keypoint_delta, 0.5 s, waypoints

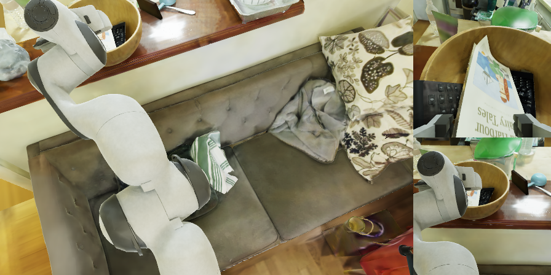R -376 615 620, -15 80 58, 90 -13 41, 55. Camera 1526, 0 91 42, 100 0 0

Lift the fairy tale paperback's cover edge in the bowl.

R517491507493498500501496505
